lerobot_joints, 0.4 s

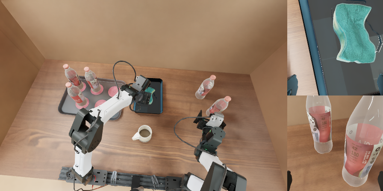R joints -22 80 15 50 -5 -2, 348 -370 141, 93 -27 -26, -28 -96 0, 95. L joints -30 118 93 -40 -9 -18, 446 22 109, 44 -9 -89, -18 -98 1, 91. Camera 26 -20 895, 48 2 -88, 8 -100 2
{"right_j1.pos": -21.7, "right_j2.pos": 80.3, "right_j3.pos": 15.0, "right_j4.pos": 50.1, "right_j5.pos": -5.2, "right_j6.pos": -1.6, "right_grip.pos": 97, "left_j1.pos": -30.3, "left_j2.pos": 118.4, "left_j3.pos": 93.4, "left_j4.pos": -39.7, "left_j5.pos": -9.0, "left_j6.pos": -17.7, "left_grip.pos": 93}

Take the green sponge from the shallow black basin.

{"right_j1.pos": -33.2, "right_j2.pos": 93.7, "right_j3.pos": 12.1, "right_j4.pos": 68.0, "right_j5.pos": -18.2, "right_j6.pos": -4.3, "right_grip.pos": 98, "left_j1.pos": -32.6, "left_j2.pos": 131.6, "left_j3.pos": 113.8, "left_j4.pos": -50.9, "left_j5.pos": -10.0, "left_j6.pos": -22.0, "left_grip.pos": 92}
